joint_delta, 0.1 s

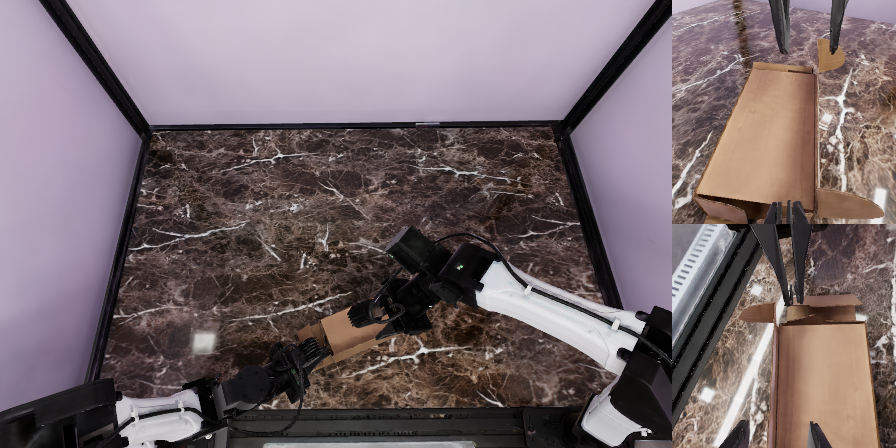R joints 55 108 83 -48 -37 -51, 182 -17 134, -32 56 -76, 93 34 -14, 33. L joints -69 86 10 54 -8 -4, 143 89 84, 46 -81 -37, -87 -50 3, 2. Camera 40 58 908, 42 0 -91, -1 -100 -1

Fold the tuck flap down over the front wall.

R500500500500500500499 L501516489535487511501
